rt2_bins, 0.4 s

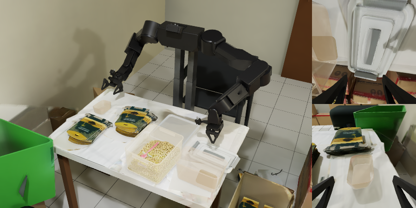R 240 -397 109, 95 -8 -32, -9 -100 0, 99. L 401 396 133, 13 13 -98, -99 -4 -14, 59. Camera 1718 748 1263, -73 -39 -56, -47 88 0

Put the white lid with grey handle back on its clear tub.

0 128 128 128 128 128 128 0 127 130 103 129 136 112 102
